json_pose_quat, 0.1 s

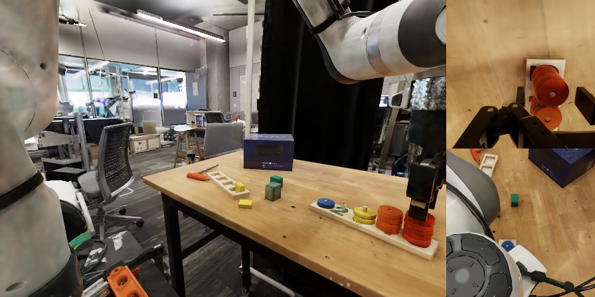R 530 -272 73, 1 0 -100, -100 7 -1, 54. Camera 64 -299 254, 62 75 -21, 77 -64 -2
{"arm": {"position": [0.530, -0.272, 0.073], "rotation": [0.004, -0.682, 0.731, -0.004], "gripper": 0.054}}

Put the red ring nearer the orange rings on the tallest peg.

{"arm": {"position": [0.528, -0.260, 0.113], "rotation": [0.001, -0.683, 0.731, -0.002]}}
